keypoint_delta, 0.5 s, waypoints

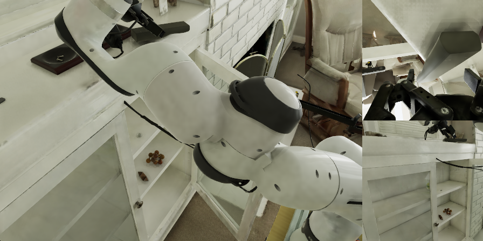R -83 340 806, 46 68 58, -63 -21 75, 80. Camera 1088, 0 67 74, 100 0 0

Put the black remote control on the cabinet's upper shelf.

R502517505504498504499489510
